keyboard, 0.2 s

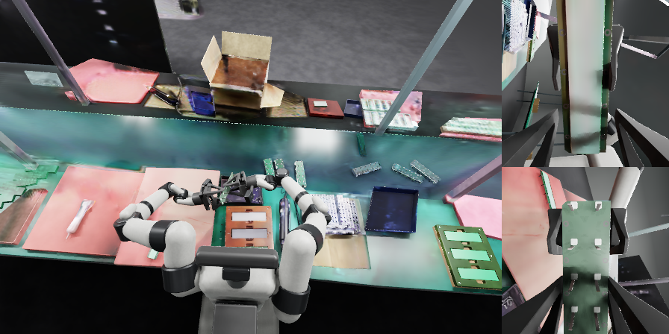R -76 1023 569, -96 21 -17, -26 -91 31, 44. L -90 1011 528, 97 -26 3, -25 -92 31, 62. Camera 1235, 2 83 56, 100 -3 0

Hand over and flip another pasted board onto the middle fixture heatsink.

R> d1 f1 w1 x10 L> a24 f4 s1 i1
